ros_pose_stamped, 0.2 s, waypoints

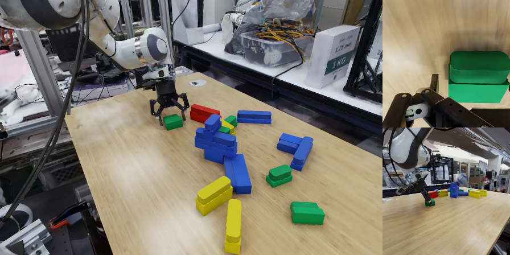R 574 290 15, -10 -41 -91, 98 -22 -1, 87. Camera 233 -405 494, 43 71 -55, 83 -55 -6
pose: {position: {x: 0.5745, y: 0.2902, z: 0.0149}, orientation: {x: 0.762, y: 0.611, z: -0.172, w: 0.129}}
gripper: {position: 0.0873}

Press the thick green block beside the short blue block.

pose: {position: {x: 0.5738, y: 0.2896, z: 0.0168}, orientation: {x: 0.760, y: 0.612, z: -0.169, w: 0.137}}
gripper: {position: 0.0867}
